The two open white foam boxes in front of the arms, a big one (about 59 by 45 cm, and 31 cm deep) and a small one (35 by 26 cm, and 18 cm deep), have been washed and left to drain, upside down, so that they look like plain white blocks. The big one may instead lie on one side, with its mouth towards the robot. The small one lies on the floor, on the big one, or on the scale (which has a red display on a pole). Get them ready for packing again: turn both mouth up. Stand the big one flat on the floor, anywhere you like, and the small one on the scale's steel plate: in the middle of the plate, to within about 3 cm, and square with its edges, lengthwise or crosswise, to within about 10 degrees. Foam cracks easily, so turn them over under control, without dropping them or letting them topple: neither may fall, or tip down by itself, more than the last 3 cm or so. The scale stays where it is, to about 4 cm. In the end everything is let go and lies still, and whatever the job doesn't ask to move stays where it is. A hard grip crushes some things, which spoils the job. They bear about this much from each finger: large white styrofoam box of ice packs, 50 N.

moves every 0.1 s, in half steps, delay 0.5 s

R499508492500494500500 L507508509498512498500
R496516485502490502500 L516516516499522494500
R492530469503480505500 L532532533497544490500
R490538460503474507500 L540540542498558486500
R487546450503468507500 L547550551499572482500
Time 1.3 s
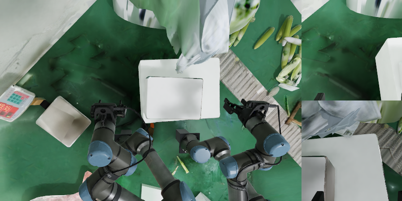C598 R634692236503587549600499495087 L481693235502588548600499499088

R487548448505466507500 L547550553501574480500
R486550445507466505500 L549554554503574478500
R486550447507466505500 L549554552503574478500
R484552447507466505500 L549556550505576477500
R486552447507466505500 L549556550505576477500
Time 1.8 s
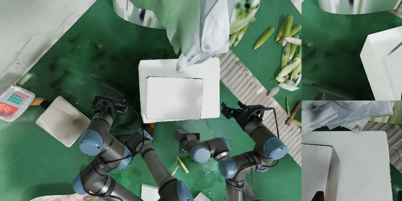C598 R633697230494587550600502509087 L486699241522587543595492470088

R484552445509468505500 L550558548507574477500
R484552445509468505500 L550558548509574477500
R482554445509468505500 L550560548510574475500
R482554447509468505500 L550560548510574473500
R480554446511468506500 L550560546510572473500
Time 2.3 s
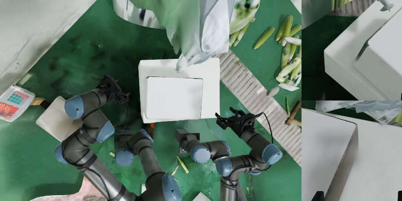C598 R629709218477584550593505536087 L498712253557579521559479422088

R479554448511470506500 L548560543512572471500
R480552455512470504500 L545558537512570471500
R480548459512472504500 L542554530512570471500
R484536473512474504500 L532540517512560475500
R486524484512480504500 L525530506509552479500
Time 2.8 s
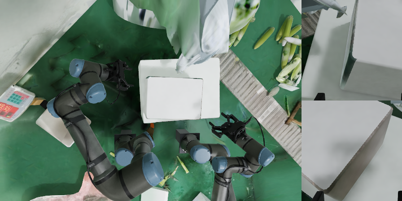C598 R625722205460579547581505559087 L509725264574566486500479402088

R492512497508486503500 L514516498506534485500
R494508501506490503500 L509510495503526490500
R497502504 L503502496503512496500
L502502498500506498500
hold
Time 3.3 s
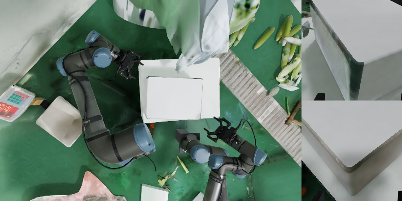C598 R621733196447573544565502576087 L518737271571553453447494415088

hold
hold
hold
R491510507 L509510493
R480522515 L520518485
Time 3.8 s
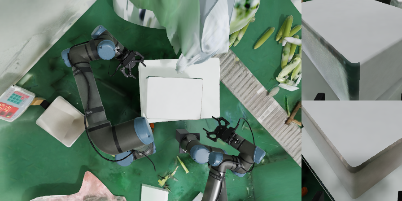C598 R620734196444571543561500580087 L520738270566550444435500424088

R464540525 L537528471
R457548530 L546532464
R459548528 L546532464
R466542525 L539526469
R473534518 L530518476
R478530515 L526516477
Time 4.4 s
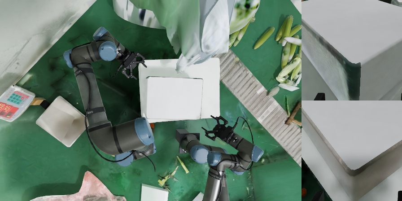C598 R618736198444571543561500579087 L522741268566549444435500424088

R482524512 L521514483
R486520512500502500500 L518512485
R491512507500502500491 L511504492502502500492
R495506503500502500491 L505500495502502500492
R500502498500500500485 L500498500500502500485
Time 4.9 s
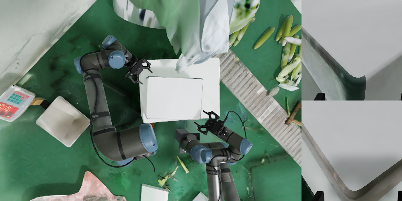C598 R610746204444571543561500579087 L531747262566549444435500424088

R500502498500500500493 L498498502500500500493
R503502496500500500489 L497498504500500500489
L498500502500500500495
R503502496500500500492 L498500502500500500491
R503502496500500500495 L496500501500500500495
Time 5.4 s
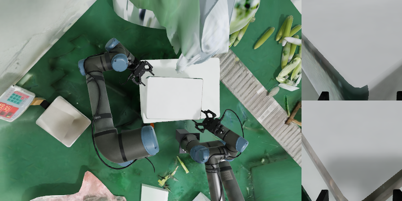C598 R607748206444571544562500579078 L534749259566550443435500424080

R503502496500500500492 L496500501500500500492
R502502498498500500493 L498500502500500500493
R502502498498500500494 L500500502500500500494
R502502498498500500495 L500500502500500500495
R500502498500500500495 L500500500500500500495
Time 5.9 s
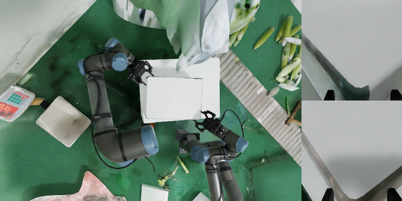C598 R608749206444570544562500579066 L533749260566550443435500424067

hold
hold
hold
hold
R499482496502496502490 L493472493503498507490
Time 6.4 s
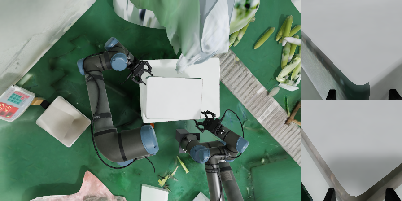C598 R608749205444571544562500579063 L533749260566550443435500424064

R495462493503496507490 L488446484506496511490
R485440490504492511490 L472418472510494518490
R475434488504492513490 L463412466509492520492
R459426490502486512490 L438402454509488524490
R447424492500484512490 L422398450509484524490
R429426500497480510490 L403400447505482523490
R421432504495480509490 L394408450503482521490
R410438521493476507490 L381418456499478518490
R404444534493474505490 L374426463500476516490
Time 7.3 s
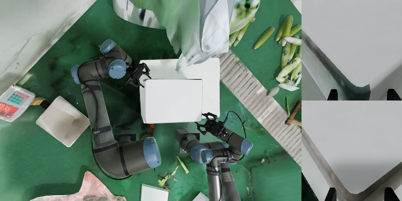C598 R605739203438566542558503581061 L527735255562560449438497421061

R399454566492472503490 L369446483496472512490
R398462586492470501490 L369462499495470507490
R407474612492470499490 L380486521492470499490
R414480621494470497490 L392498533491472495490
R424488630494472497490 L407514543490472488490
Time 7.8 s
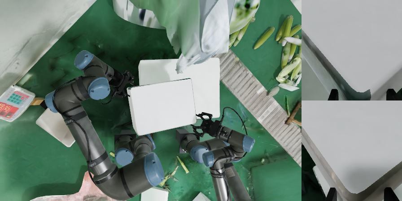C598 R589723205428563529544509589060 L503714245558571460452490413060

R430492631492472497490 L416520546490472486490
R434496634492474497490 L426530548489470480490
R436496634490474497490 L430534550489470478490
R436498634490474499490 L435542545486468472490
R432494634488474500490 L437544543485468467490
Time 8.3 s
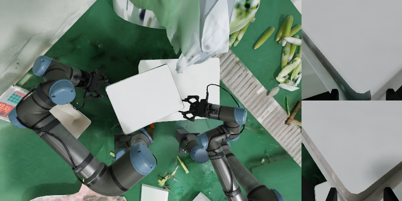C598 R568717228424565508523515596059 L475709247564571470473485405059

R427492627481476503490 L441548530480466459490
R424488618477478503490 L444550522479464452490
R421486598471482504490 L449550505475462448490
R421486581471484504490 L454548495476464446490
R420488561467490505490 L458548482472466443490
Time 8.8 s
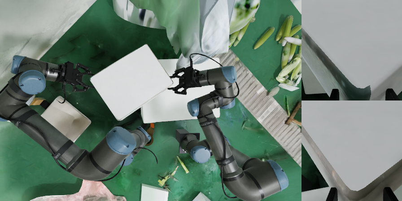C598 R553716259427567487503522598058 L457717258581556481493478403058

R420488551465494503490 L461546478472468441490
R418492534462502500490 L462546472470470443490
R417492528462506498490 L462544470470470443490
R412500519460512494490 L460546468466472444490
R411500515459514492490 L458546468464474444490
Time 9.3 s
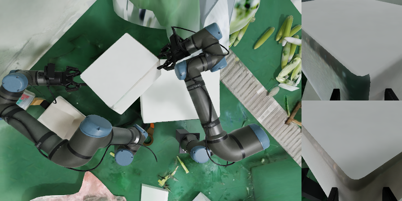C598 R536713283429560464488541591056 L445728260598519500508460409055

R408508507459518488490 L455548465459478446490
R405512500460520486490 L453548465459480446490
R408518493462524484490 L451548462459484449490
R413522487462524484490 L451546462460488454490
R424526481466524483490 L453542461461492460490
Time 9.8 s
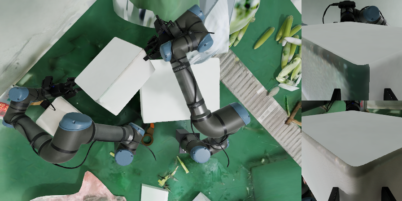C598 R518711291427548451493566575054 L436739253594477525505436423054

R429524475470524483490 L453538461465494465490
R436528470472524484490 L455534461466496471490
R438530469472522486490 L453534461466498473490
R442532465474520486490 L455532459467500475490
R443534463474520486490 L454532457467502477490
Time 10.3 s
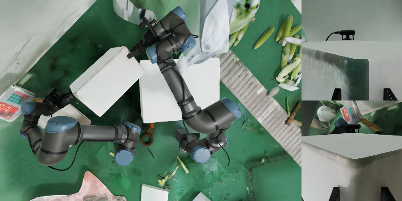C598 R499714291423541451513585551053 L424750245575455548484417447053

R444536457474522484490 L452532453467504479490
R444540455472522484490 L451532450464504481490
R445546449472524484490 L447534446464506481490
R445550447472524484490 L446534443462506480490
R442560441470524481490 L441536435460508482490
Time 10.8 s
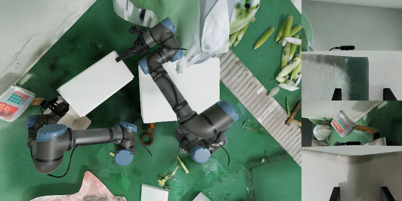C598 R485721286420541457531591527052 L413758235563454562465411470052

R441564437468524481490 L441540431458508482490
R440576428465526479490 L437544420456508483490
R439582420463526478490 L434548415452508481490
R436594412461526474490 L431554405450510481490
R437600408461526474490 L430558399448510480490
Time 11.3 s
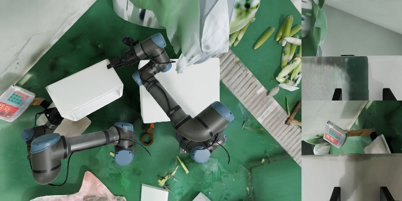C598 R473731276417543463546589500051 L401766223559464572451413497052

R437606406462524472490 L433564395448508480490
R437608404462522472490 L435566393448506482490
R435608408464516470490 L437566394450504483490
R434610410466514473490 L437566394452504485490
R430610415468508473490 L436568396456502485490
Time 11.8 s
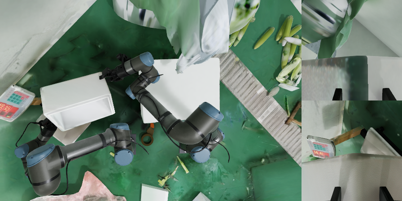C598 R460749259418547468557575466050 L386777204560483578439427531051

R425610418469506475490 L436568398458500486490
R422610426469502475490 L438568400460496486490
R423612430471500478490 L439568404459494488490
R431606443472496482490 L449564420463494489490
R438600453474496484490 L456560429465494491490
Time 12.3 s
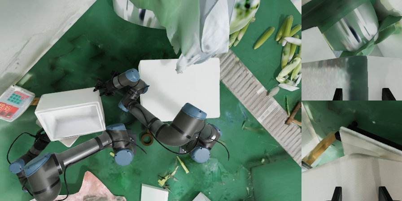C598 R445774239425556465563547438048 L370792180563506578433454558050

R456586467476496486490 L471550449471494492490
R467574477479496489490 L481542461477496493490
R482558487485496492490 L493532479483496493490
R487548492489496494490 L496526483486498496490
R493536495491496495490 L501520490488498496490
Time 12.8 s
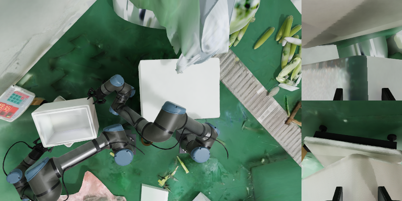C598 R428799224434559453569520430046 L357808158561525575428480566049

R495532495490498497490 L501514494490498497490
R498528500492498497490 L505514497490498497490
R500528500492498497490 L507512497490498497490
R500518500494498499490 L506506499494500497490
R500508498
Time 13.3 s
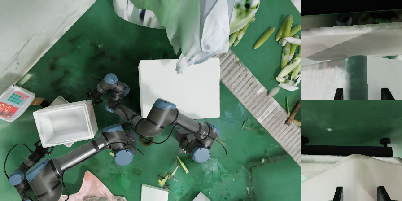C598 R423813220440557443571505430045 L353816151560534572425495566048

hold
hold
hold
R500504498 L502504500
R500508498 L502508500
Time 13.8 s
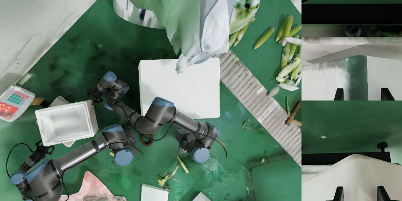C598 R422819220442555439572499431044 L353819150560538571424500565048

R500512500 L502512500
R498512500 L502514502
R498510500500500500540 L502510502500500500540
R500506498500500500540 L502508502500500500540
R500500500500500500540 L500502500500500500540
R502500500500500500532 L498500498500500500528
R514484514500500500520 L486486484500500500516
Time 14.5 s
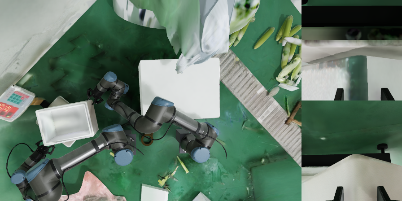C598 R422821220442554439572499431044 L353820150560537571424500565047

R525466526500500500508 L474474470
R551432550515498494500 L462456454496504512500
R570412563528498486500 L459446449491506521500
R600394561535498483500 L471414465487512534500
R616390549531500484500 L484390486484514542500
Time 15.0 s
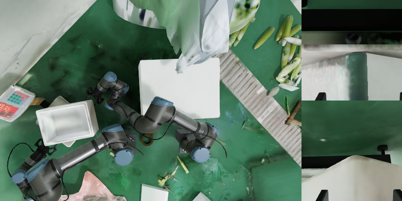C598 R423822220442554439572499431083 L353821150560537571424500565086

R633390532522500487500 L507372507481516546500
R636392526518502490500 L514370514481516546500
R639396520513502492500 L540388520480520541500
R639396520513504494500 L559408525480524538500
R639396518513504494500 L591444529477528533500
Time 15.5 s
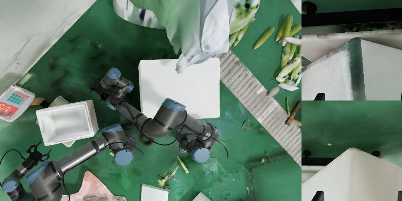C598 R438805231448568448573504432087 L346809142557550565427493568088

R639396516513506494500 L607462530475530531500
R639396516513506494500 L619480532473530530500
R641398515513506496500 L621486532474530528500
R639400514515506496500 L615494531476530529500
R638402512515506496500 L609498530474530528500
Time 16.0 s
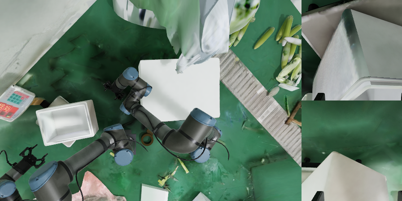C598 R469781236453578458572507431087 L354784145545576547444483581088

R620416512513506496500 L580506522478526527500
R604428509510506497500 L555512514478522523500
R572450507508504499500 L526518504486516516500
R554462504506504499500 L514518502488512512500
R526484502 L502510500495506505500
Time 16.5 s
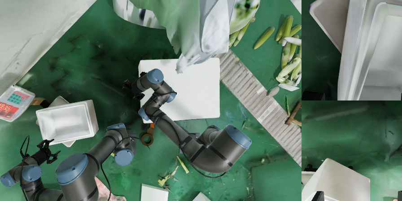C598 R501758240455584469570512429087 L381781152533592521468490594088

R512494500
hold
hold
hold
hold
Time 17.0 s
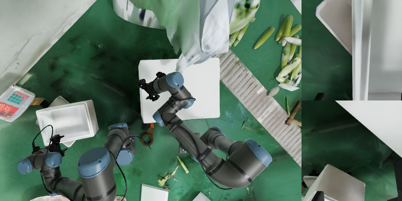C598 R519745241455586477567516428087 L390784155521598504483500598088

L504516501500500500492
L510534501500498500492
L518556503500498500481
L518564503500498500489
L516558502500498500483
L512548502500498500493
L510536501500498500489
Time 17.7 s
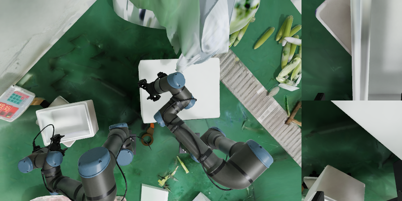C598 R520745241455586477567516427087 L390785155521598504483500599084

L508532499500500500495
L506518499500500498460
L504510499500500498460
L502502500500500498460
L500502500500500500461
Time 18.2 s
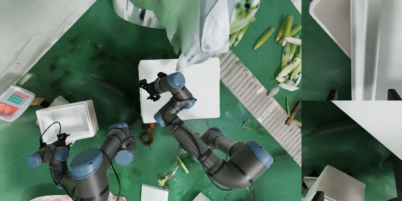C598 R520745241455586477567516427087 L393797155520598504482500598062

L500500500500500500476
L500500500500500500476
L502500500500500500476
hold
hold
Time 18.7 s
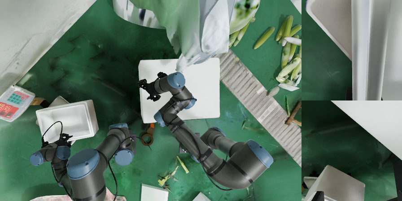C598 R520745241455586477567516427087 L394800156521598504482500598024

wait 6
L498488500500494500490
L498474498500490500490
L496476497500476500490
L494486499500468500490
L492498501500460500490
L492498503500460500490
L489498504500460502490
L491498507500460500490
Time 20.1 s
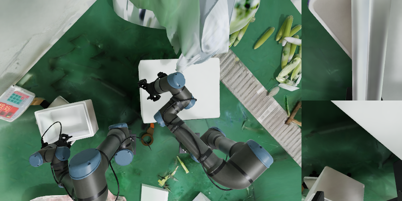C598 R520745241455586477567516427087 L394798155521598504478500598024

L488500510500460500490
L488500512500460500490
L486506512500464500490
L488510510500468500490
L493518509500478500490
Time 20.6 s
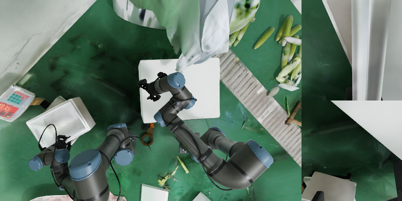C598 R520745241455586477567516427087 L393797156518598510450500587024

L495522505500486500490
L499518504
L500510502
hold
hold
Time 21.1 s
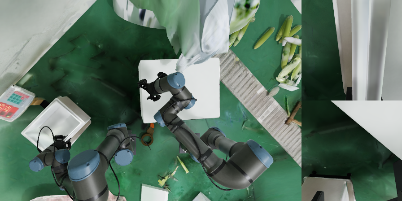C598 R520745241455586477567516427087 L390798159514598515428500569024

R500498500 L500500500500500500538
R502498500 L500500500500500500538
L500498500500500500538
R504498501 L500498500500500500528
R526494500504500499500 L500484500500500500515
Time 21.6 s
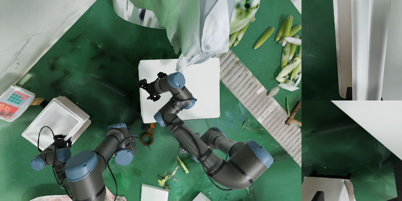C598 R520745241455586477567516427087 L390800159514598515425500566024

R549490499508502499500 L496470497
R597484498512506498500 L493440495
R628480499517508496500 L491420493
R658484499517510496500 L495410493496504499500
R664492498516510498500 L500414498492508497500
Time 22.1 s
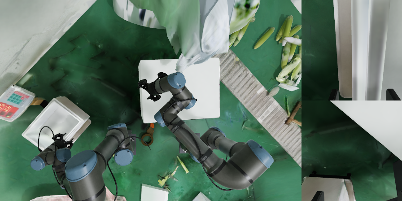C598 R521744241455587478567516427087 L390800159514598515425500566061

R670506501512512502500 L529430520487514490500
R670514501512514502500 L554442542486516488500
R669524503510514503481 L585462567484518484500
R668526500509516505482 L598472577484518484500
R668532500507516507467 L614488588485518482495
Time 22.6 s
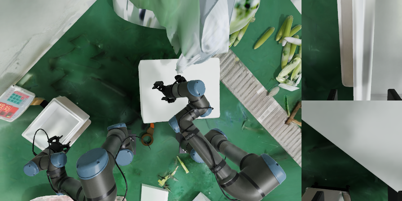C598 R546741241456589490563523426087 L389786158515598514426502567062

R666534498509516507482 L622498591485518480495
R666536498509516505470 L626508591483518479478
R666536496511518506484 L626512589483520479483
R667534494512520504470 L629518588483520479468
R667534494512518504484 L629522588483520479483
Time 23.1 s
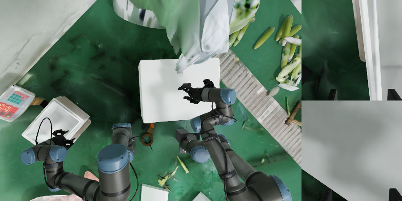C598 R585745241453588502554531422069 L406776171527596500436518575062

R667532494512518504469 L631528588483518479468
R669530494512520504484 L631530586483518479483
R667534490516520504480 L631530586483518479478
R665540490515520506493 L633530588481520481492
R650562486515518508494 L635532589481520481493
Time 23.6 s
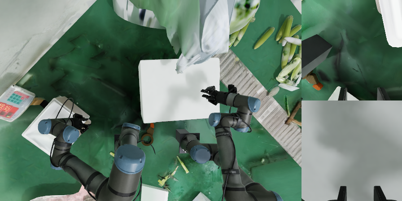C598 R624753241451586517541540418029 L435778192542589483453537580032

R638576484515520510500 L639532589480520483500
R608602480514518514500 L637532587482520483500
R590616479516518516500 L637532585482520485500
R557616480514514516500 L618530574486516488500
R541606480512512516500 L604526564487512490500
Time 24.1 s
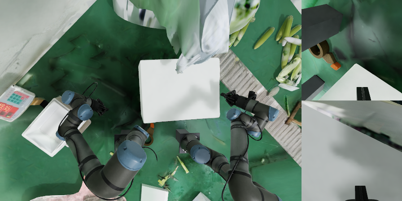C598 R662761239452581533527550417000 L465785211551578463473555579001

R522578485506508511500 L570516545491508493500
R516558488505506509500 L550512532493506495500
R507526495 L522504513
R501512496 L509502507
hold
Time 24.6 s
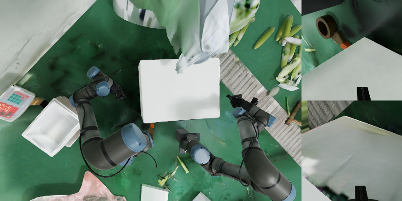C598 R684784234449571549509561421000 L495792230553565446491568573001

hold
hold
hold
R481510507 L519508493
R460520512 L541518484
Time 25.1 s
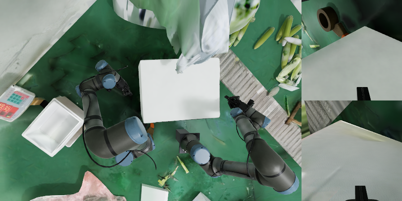C598 R687793232447567553504564423000 L504794235553561441496571570001

R439530517 L560528475
R435532519 L563528473
R445526516 L554522478
R460522512 L541516482
R473514508 L528510490
R477514507 L524510489
R481510505 L519508493
R483512504 L518508490
